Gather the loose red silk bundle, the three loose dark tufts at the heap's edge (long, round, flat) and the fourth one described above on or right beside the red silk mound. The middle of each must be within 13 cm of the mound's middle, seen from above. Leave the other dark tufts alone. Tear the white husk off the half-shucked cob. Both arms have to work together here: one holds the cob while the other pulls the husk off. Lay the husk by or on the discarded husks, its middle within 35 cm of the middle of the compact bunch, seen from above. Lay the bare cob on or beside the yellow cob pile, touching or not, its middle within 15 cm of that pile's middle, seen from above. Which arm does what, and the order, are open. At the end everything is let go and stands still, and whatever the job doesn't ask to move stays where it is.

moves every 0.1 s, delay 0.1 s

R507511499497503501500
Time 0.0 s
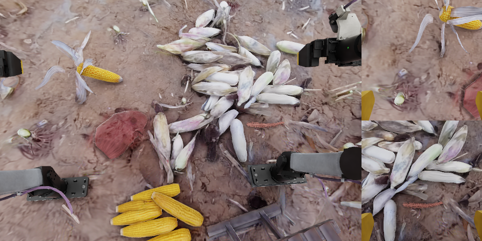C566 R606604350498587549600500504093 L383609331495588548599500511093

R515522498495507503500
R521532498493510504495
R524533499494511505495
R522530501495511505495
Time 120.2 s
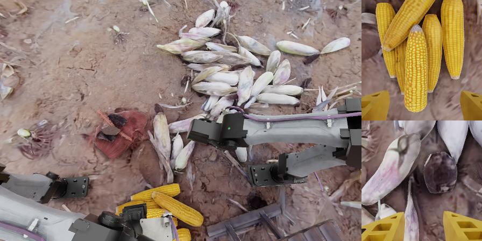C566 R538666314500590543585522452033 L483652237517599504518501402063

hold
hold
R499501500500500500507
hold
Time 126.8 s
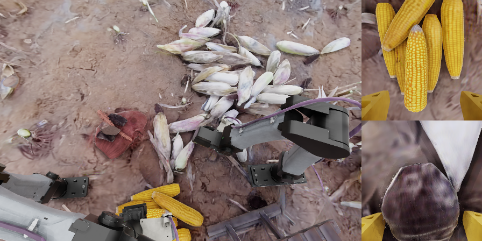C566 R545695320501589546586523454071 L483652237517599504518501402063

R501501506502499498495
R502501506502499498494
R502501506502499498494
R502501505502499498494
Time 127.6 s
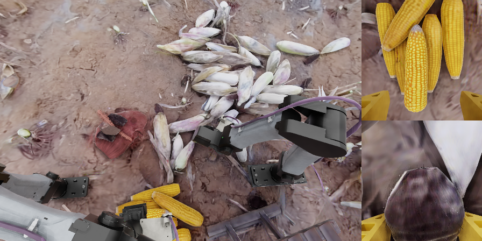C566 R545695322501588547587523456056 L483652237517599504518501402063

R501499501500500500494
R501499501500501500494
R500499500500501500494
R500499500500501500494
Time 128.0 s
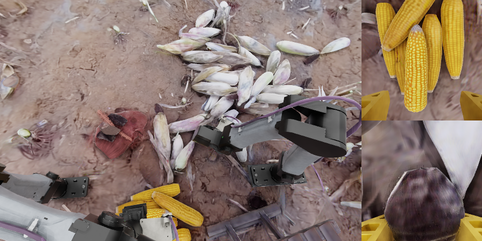C566 R545695322501588548587523456049 L483652237517599504518501402063

R500499500500501500494
R500499500500500500495
R500499500500500500495
R498488496500500500507
R496477492
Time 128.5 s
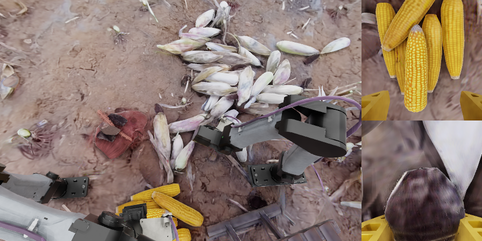C566 R545695322501588548587523456048 L483652237517599504518501402063

R494460488
R490447486
R488441486
R492443487
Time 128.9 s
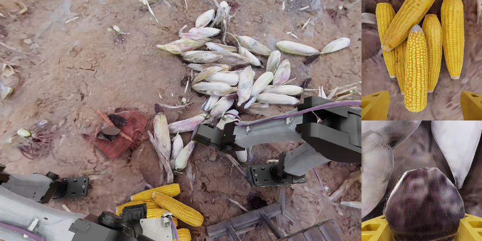C566 R542684320500587549587524456048 L483652237517599504518501402063

R497451489499501497500
R500456491498501496500
R503471492498501497500
R504483493
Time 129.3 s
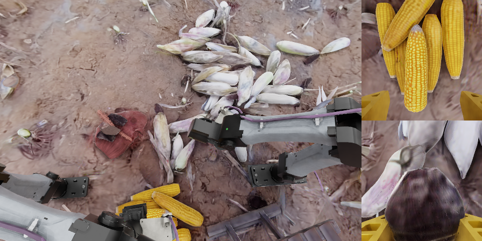C566 R539670319500587549586524456048 L483652237517599504518501402063

R504491493
R501493493
R498492494
R497492495
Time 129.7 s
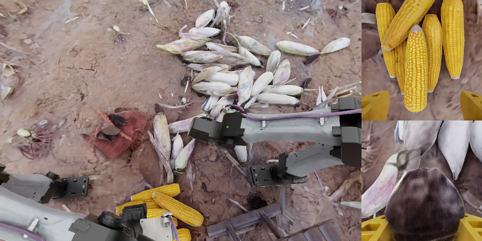C566 R541669319504588548587521455048 L483652237517599504518501402063

R496492496
R496494498
R497497499
hold
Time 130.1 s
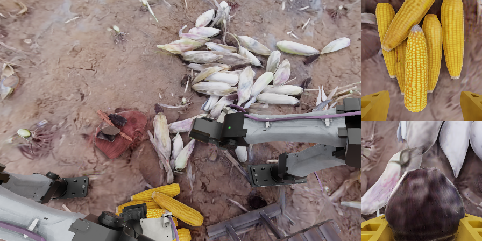C566 R540666318502588548586523455048 L483652237517599504518501402063

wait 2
R487498500500494500500
R474495501501489501500
R462493502502483501500
R456496503502479500500
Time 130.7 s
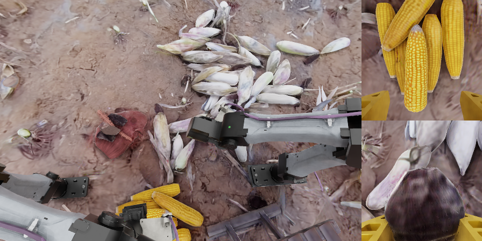C566 R536664318498587549588525459048 L483652237517599504518501402063

R453499504502477499500
R451500504501476500500
R448499504501476501500
R447500503501475501500
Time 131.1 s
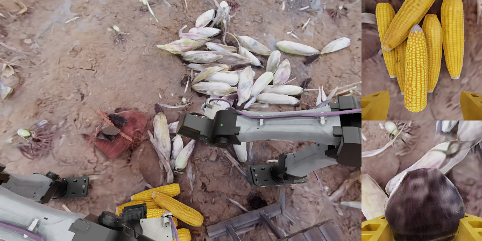C566 R524660319489586550594526476048 L483652237517599504518501402063

R446500503502475501500
R445501503502475501500
R444501503502474502500
R443501503502474503500
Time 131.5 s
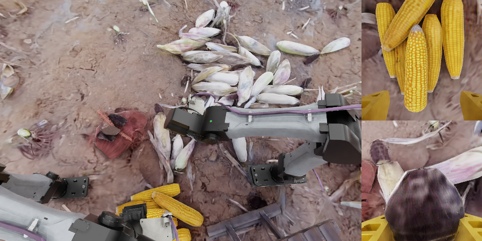C566 R510658320479585547596526496048 L483652237517599504518501402063

R444502503502474503500
R443502504502474503500
R443502505502475503500
R443502505503475504500
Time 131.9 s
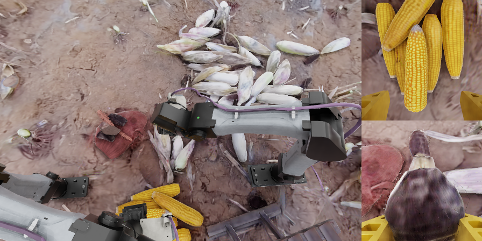C566 R495657320468585542595527518048 L483652237517599504518501402063

R443503505503475504500
R444504506503475504500
R443504507502475504500
R444504508502475505500
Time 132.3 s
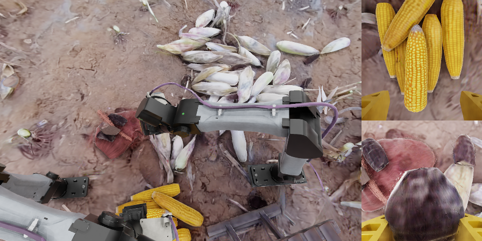C566 R480655319458583536588528538048 L483652237517599504518501402063

R445504508502475505500
R446506507502475504500
R447508507502476503500
R449512506502477502500
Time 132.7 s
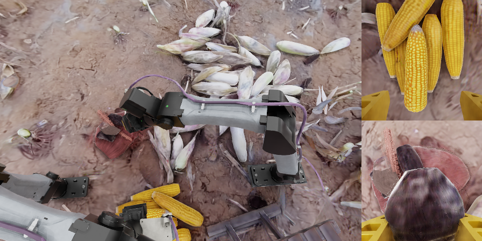C566 R464653320448581527577531556048 L483652237517599504518501402063

R457521506502479501500
R464528506501481500500
R473531506500485499500
R479532507500489499500
